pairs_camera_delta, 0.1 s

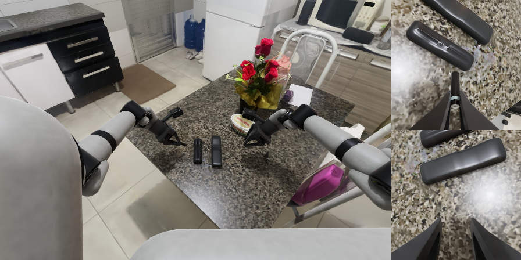R 204 47 769, -61 54 59, 29 -54 79, 31. L -70 50 769, 65 55 52, 39 35 -85, 9. Base. Camera 685, 1 -69 -72

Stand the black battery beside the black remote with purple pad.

R: position x=+13 y=+3 z=+1 rotation rx=+3.9 ry=-0.9 rz=-7.4 grip=+1 | L: position x=+1 y=+4 z=+2 rotation rx=+2.0 ry=+0.1 rz=+7.5 grip=-9 | base forward=+0 left=+0 turn_left=+0.0
